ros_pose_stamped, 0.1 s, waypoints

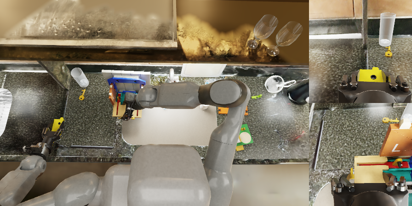R 389 163 103, 1 50 -87, 100 -4 0, 79. L 334 517 73, 88 -3 -48, -3 -100 1, 55. Camera 50 -5 1217, 33 -1 -94, 1 -100 1
right_pose: {position: {x: 0.3887, y: 0.1630, z: 0.1034}, orientation: {x: -0.695, y: -0.670, z: -0.186, w: 0.181}}
right_gripper: {position: 0.0794}
left_pose: {position: {x: 0.3338, y: 0.5173, z: 0.0732}, orientation: {x: 0.860, y: -0.011, z: 0.510, w: 0.011}}
left_gripper: {position: 0.0548}

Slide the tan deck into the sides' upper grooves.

right_pose: {position: {x: 0.4004, y: 0.1629, z: 0.1040}, orientation: {x: -0.696, y: -0.671, z: -0.187, w: 0.174}}
right_gripper: {position: 0.0662}
left_pose: {position: {x: 0.3331, y: 0.5183, z: 0.0726}, orientation: {x: 0.862, y: -0.013, z: 0.506, w: 0.007}}
left_gripper: {position: 0.0425}
